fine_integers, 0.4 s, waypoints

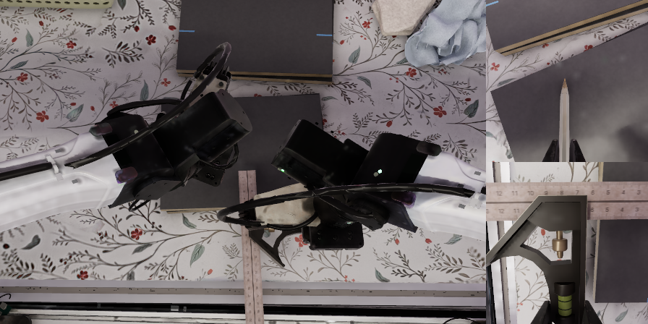R 160 -81 80, -1 23 -97, 100 7 1, 26. L 275 64 82, 49 -16 -86, -36 -93 -3, 7. Camera -7 -1 875, 30 1 -95, 1 -100 -1
15993,-8050,8015,-20253,-21680,-2414,2601,27550,6359,8222,29093,-5469,8120,713

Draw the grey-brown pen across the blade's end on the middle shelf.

16473,-671,9449,-20038,-21491,-3692,0,27610,8787,10366,28011,-8689,5924,0
